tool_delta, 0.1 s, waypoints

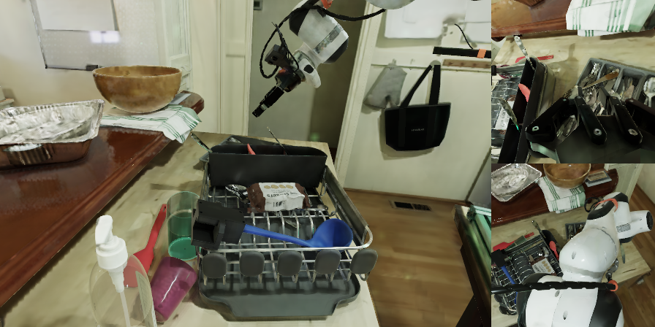R 47 256 867, -66 68 -32, -10 34 93, 30. Camera 454, 2 45 89, 100 -4 0

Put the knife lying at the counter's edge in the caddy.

R488550481496495504501
